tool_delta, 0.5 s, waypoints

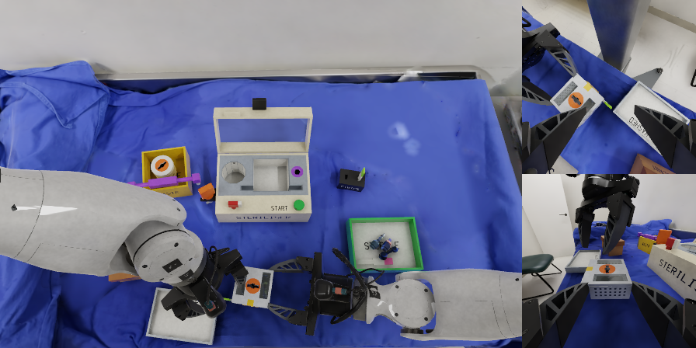R 23 779 75, -95 28 15, 16 0 99, 60. L -78 743 55, 24 94 -23, -82 7 -57, 85. Camera 825, 0 93 37, 100 0 0

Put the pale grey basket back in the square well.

R500500500500500500459 L534462507479470576501
